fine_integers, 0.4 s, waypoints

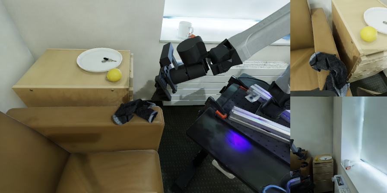R 353 310 137, 68 46 -57, 56 -83 0, 74. Camera 112 629 521, 47 -51 -72, -69 -72 5
35286,31025,13734,-24518,-7550,-12895,7400

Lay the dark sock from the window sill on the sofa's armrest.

done
